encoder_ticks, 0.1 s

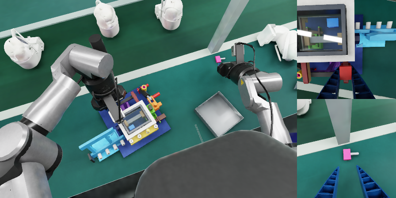R joints -9 -29 -14 -83 153 -45 89, 466 -459 49, 68 -14 -72, -20 -98 0, 37. L joints -77 28 -62 -59 86 92 -147, 395 73 133, -27 -6 -96, -21 98 -1, 21. Camera 144 23 878, 31 -11 -94, -33 -95 0
1941,1712,1887,1106,3790,1533,3063,37,1172,2368,1340,1372,3029,3092,373,21

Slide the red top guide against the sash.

1941,1712,1887,1106,3790,1533,3063,38,1171,2368,1339,1372,3030,3092,373,0
